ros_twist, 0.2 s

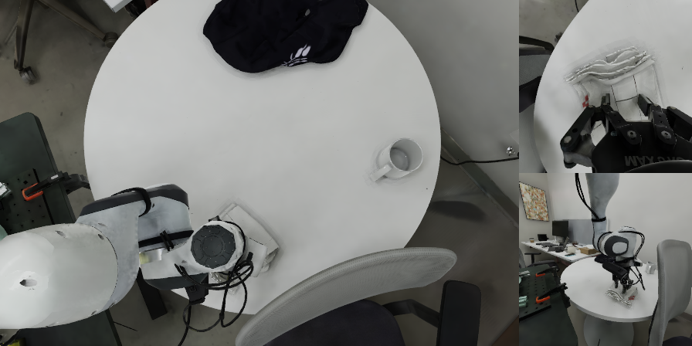R 484 -192 32, 0 0 -100, -1 100 0, 51. Camera 547 -225 1065, 7 16 -99, 92 -39 0

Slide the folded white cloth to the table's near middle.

twist: {linear: {x: -0.003, y: 0.006, z: 0.002}, angular: {x: 0.00, y: 0.00, z: 0.00}}
gripper: {position: 0.050}
